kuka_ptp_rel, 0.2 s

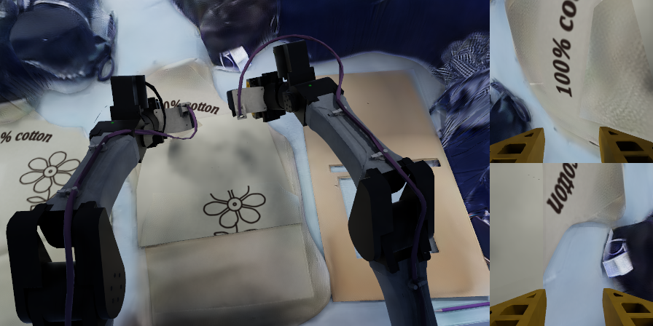R joints 12 148 134 -30 -18 -87, 640 -49 106, 62 44 -65, 70 8 71, 35. L joints -4 133 106 -17 0 82, 615 185 94, 72 -5 -70, -70 -9 -71, 34. Camera 108 37 702, 51 -7 -86, -13 -99 0

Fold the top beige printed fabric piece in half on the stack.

R: PTP_REL {A1 0.02, A2 -0.12, A3 0.14, A4 -0.28, A5 0.15, A6 0.14}
R: GRIP(36.0)
L: PTP_REL {A1 -0.09, A2 -0.13, A3 -0.04, A4 -0.15, A5 -0.24, A6 -0.08}
L: GRIP(35.8)
